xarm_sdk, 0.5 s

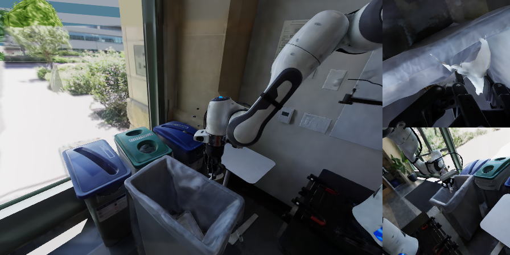R 511 245 210, -6 1 -100, -96 27 6, 28. Camera 198 686 698, 65 -61 -44, -66 -75 6
arm.set_servo_cartesian([511.3, 244.5, 210.1, 176.6, -0.3, -105.6])
arm.set_gripper_position(271)

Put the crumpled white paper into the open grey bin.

arm.set_servo_cartesian([515.8, 318.4, 200.6, 176.6, 1.7, -87.0])
arm.set_gripper_position(0)
